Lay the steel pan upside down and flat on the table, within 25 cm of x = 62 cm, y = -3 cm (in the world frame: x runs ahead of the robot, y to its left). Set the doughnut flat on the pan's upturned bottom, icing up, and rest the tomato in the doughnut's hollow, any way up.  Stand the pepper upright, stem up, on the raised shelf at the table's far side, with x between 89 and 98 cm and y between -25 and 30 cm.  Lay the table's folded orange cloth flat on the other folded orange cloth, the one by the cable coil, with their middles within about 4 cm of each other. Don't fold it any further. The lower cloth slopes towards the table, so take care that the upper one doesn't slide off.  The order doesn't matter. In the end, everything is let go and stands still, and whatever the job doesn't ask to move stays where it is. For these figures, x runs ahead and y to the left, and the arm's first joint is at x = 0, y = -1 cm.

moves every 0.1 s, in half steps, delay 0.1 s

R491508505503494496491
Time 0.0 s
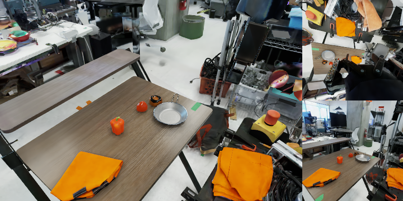C539 R540559340479596479466473410089e641462278

R481518510505488493491
R458538521512474484494
R434552535517462478500
R409570548524452471500
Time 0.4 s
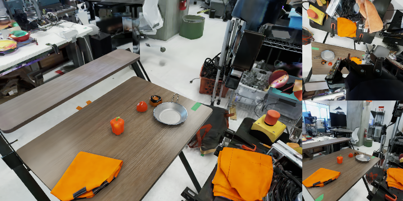C539 R538561340484597480471476407080e636460281

R391584558528444466500
R381594564527438462500
R375598566527436460500
R374600569527436460500
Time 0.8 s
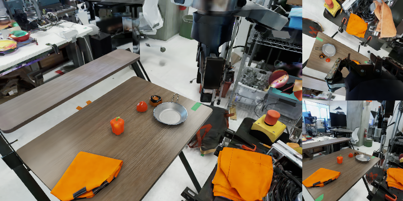C539 R527572346504600492494492400080e616457292

R372598571527438462500
R372598569528438464500
R372596569526438464500
R372594567526438464500
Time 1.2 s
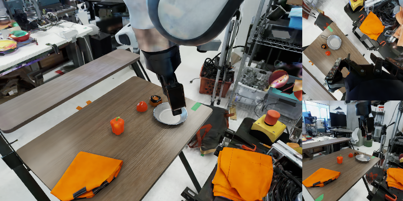C539 R511586354524597511526504403080e589461302

R373592567525440462500
R375590566527440460500
R375588566527440460500
R373588567527442462500
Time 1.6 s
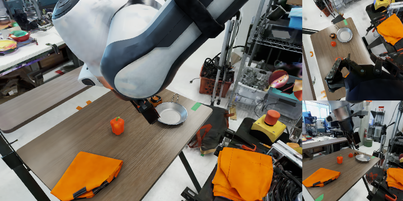C539 R495601362533589532556509417080e567474308

R373588567529442462500
R379582566530446464500
R383576565528448464500
R399562557524456471500
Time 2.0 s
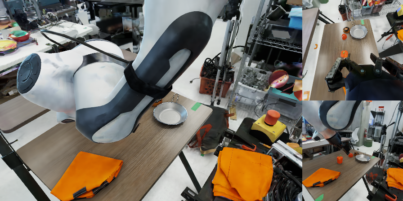C539 R480615369535577553579506438080e549491308

R410550552523462475500
R429532541518472482500
R444518533514478484500
R459504523511486491500
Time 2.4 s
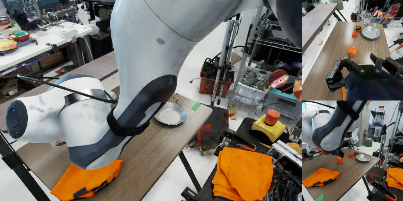C539 R469624375533568566589501454080e540506307

R472494518507492493500
R481488512506496497500
R487486510506496497500
R489486507506498497500
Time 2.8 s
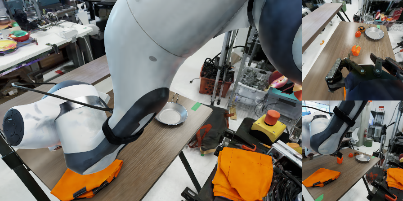C539 R466626376532566568591500458080e538511307

R491488507506498497500
R493490505
R494494503
hold
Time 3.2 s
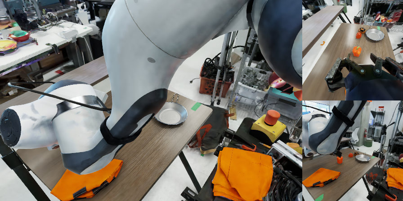C539 R465624377532565569591500458080e538511306

hold
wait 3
R505512509
R509522521
R515544538
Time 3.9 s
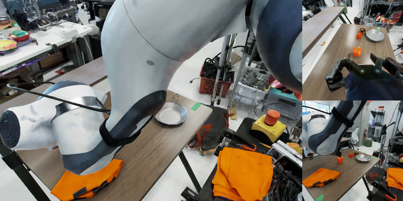C539 R465624378532564570591500458080e538512306

R517562552
R516572558
R514574559497498504500
R506562548497498506500
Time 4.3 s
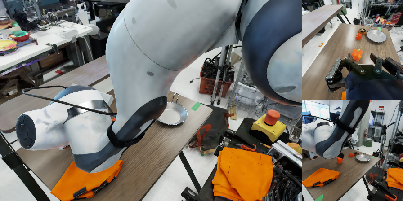C539 R469631384534562571591498458080e537516308

R501548536495498507500
R494530519495498507500
R489518509497498506500
R488510504497498506500
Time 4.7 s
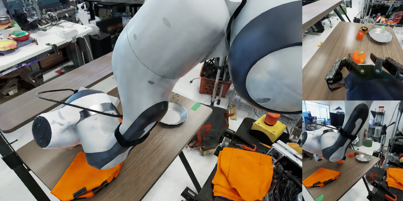C539 R471637390534562571591498458080e537521311

R490508501497498506500
R492508501497498506500
R492510501497498504500
R496508501
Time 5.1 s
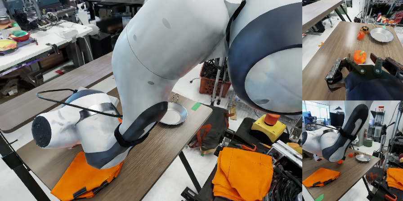C539 R470637390533563571591499459080e537521311

R500508502
R500506502
hold
hold
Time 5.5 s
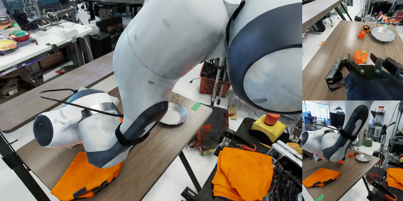C539 R470638390532564570591499459080e537521312

hold
R499500496
R499500496
hold
hold
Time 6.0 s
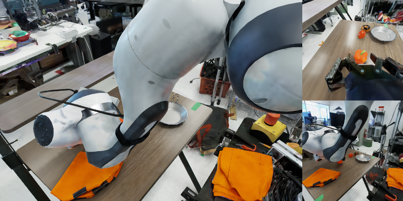C539 R470638390531564570591499459080e537521312

hold
hold
R502496500500502500460
R502496500500502500460
R502496500500502500460
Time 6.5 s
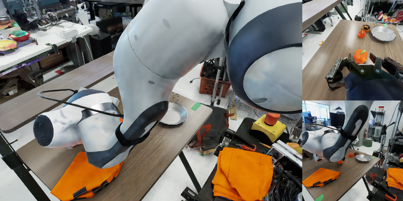C539 R470639390531564570591499459071e537521312

R502494500500502500460
R502494500500502500460
R502494498500502500460
R498478502500498500460
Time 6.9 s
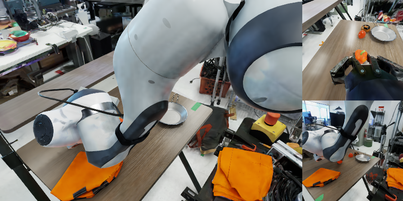C539 R470638390531564570591500459044e537521312

R495460507500496500460
R482422516500490500460
R475390525500484498490
R464366535498474496490
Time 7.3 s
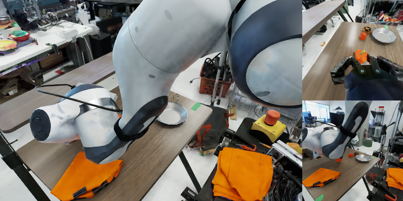C539 R467633392529564571592502461044e538519312

R459356542498468496490
R450358551498460496490
R443366556496454497490
R432388565496448497490
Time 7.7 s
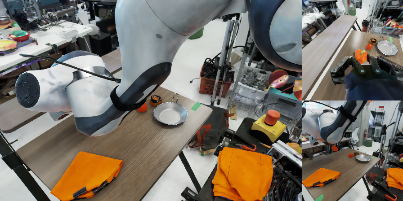C539 R457611399519563575597502474044e541509314

R421406573497444494490
R406444583497440494490
R390472589499438496490
R383500590499438496490
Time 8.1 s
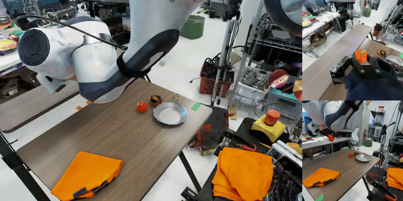C539 R445596411499564577600501500044e545505319

R375522591502440498490
R389548577502450498490
R402564565502460500490
R426568540502472502490
